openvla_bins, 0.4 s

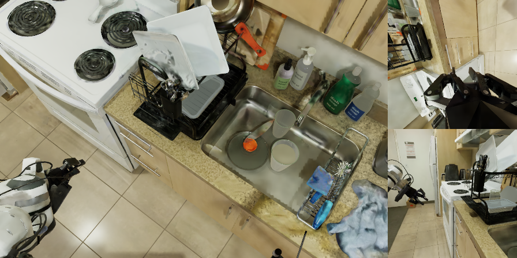R -425 140 1259, 47 -21 86, -55 70 47, 46. Camera 1273, -1 -44 -90

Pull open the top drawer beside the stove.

171 106 197 153 160 90 97
